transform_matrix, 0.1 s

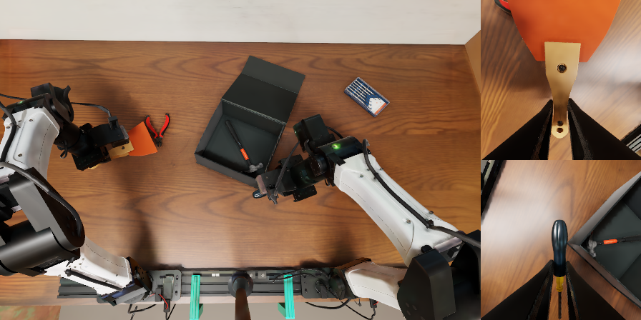R 232 -91 93, -6 42 -91, 93 35 10, 14. L 321 360 77, 2 -13 -99, -89 -46 4, 19. Camera 64 27 790, 33 -4 -94, -2 -100 3
right matrix: -0.356 0.933 -0.059 0.232 0.839 0.346 0.421 -0.091 0.413 0.100 -0.905 0.093; gripper: 0.014
left matrix: 0.457 -0.889 0.023 0.321 -0.881 -0.456 -0.125 0.360 0.122 0.037 -0.992 0.077; gripper: 0.019

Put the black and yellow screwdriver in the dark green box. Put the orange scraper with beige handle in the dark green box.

right matrix: -0.359 0.932 -0.052 0.232 0.838 0.346 0.422 -0.092 0.412 0.108 -0.905 0.095; gripper: 0.000
left matrix: 0.454 -0.890 0.052 0.325 -0.883 -0.457 -0.107 0.363 0.119 0.002 -0.993 0.088; gripper: 0.000
